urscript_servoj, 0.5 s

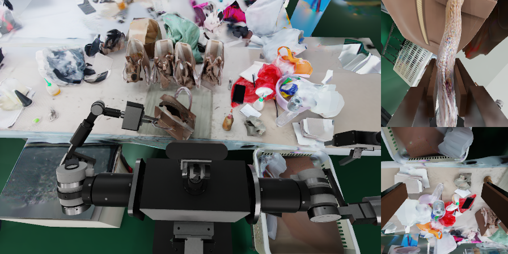R joints 81 22 -15 -115 133 116 -122, 183 -540 448, 34 4 -94, 3 100 6, 74. L joints 45 60 -57 -100 82 -70 103, 408 218 219, 5 -92 -39, 52 -31 80, 12. Camera -176 11 1160, 51 2 -86, 3 -100 0
servoj([1.4158, 0.3845, -0.2548, -2.0070, 2.3165, 2.0243, -2.1294]) # right
rq_move(0) # right
servoj([0.7905, 1.0468, -1.0019, -1.7499, 1.4387, -1.2267, 1.7929]) # left
rq_move(212) # left

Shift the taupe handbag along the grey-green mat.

servoj([0.6660, 1.0945, -0.9855, -1.5909, 1.3648, -1.3146, 1.8718]) # left
rq_move(255) # left
